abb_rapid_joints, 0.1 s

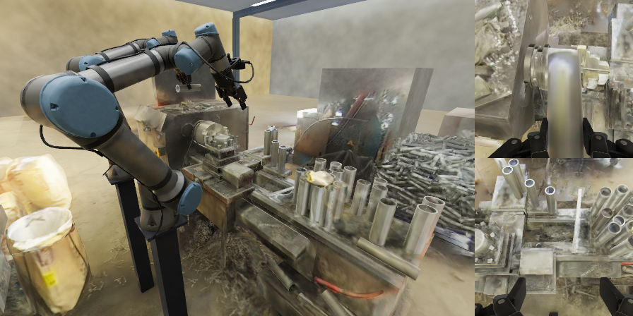R joints -73 -54 -110 -79 84 15, 370 -334 1352, 49 2 -87, 1 -100 -1, 88. L joints -72 -75 -87 -90 87 11, 466 274 1398, 33 4 -94, 11 -99 0, 42. Camera -240 -1058 1496, 60 71 -37, 76 -64 0
T_ROB_R: MoveAbsJ [-72.5,-53.7,-110.2,-78.6,83.8,15.1], vmax, fine, tool0;
T_ROB_R: g_MoveTo 87.6;
T_ROB_L: MoveAbsJ [-72.1,-75.0,-86.7,-90.4,87.2,10.7], vmax, fine, tool0;
T_ROB_L: g_MoveTo 42.0;

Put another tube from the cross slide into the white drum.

T_ROB_L: MoveAbsJ [-64.4,-70.3,-83.8,-98.0,85.4,16.6], vmax, fine, tool0;
T_ROB_L: g_MoveTo 2.1;
